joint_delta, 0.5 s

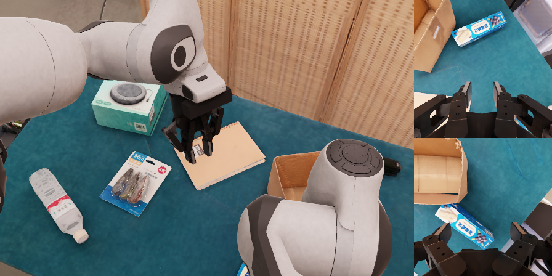R joints 13 -26 2 -157 0 130 23, 356 -158 226, 0 -1 -100, -80 -60 0, 85. L joints -12 0 3 -123 -18 110 75, 467 114 260, -25 -26 -93, -85 51 8, 32. Camera -1 -119 1001, 55 25 -80, 42 -91 0

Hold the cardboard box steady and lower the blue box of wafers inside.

R543588503512507571412500 L502687485706445395596499
